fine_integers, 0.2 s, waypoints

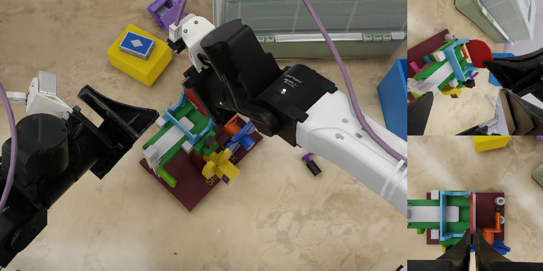R 329 6 196, 49 49 -72, 71 -70 0, 6. L 264 116 228, 78 -42 -46, 19 -55 81, 90. Camera 1 1 849, 38 1 -93, 0 -100 -1
32942,573,19569,-24665,-10291,-9934,611,26379,11601,22790,20603,7231,8966,8965

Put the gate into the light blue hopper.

32941,571,18969,-24636,-10353,-9963,0,26379,11601,22787,20604,7231,8966,9020
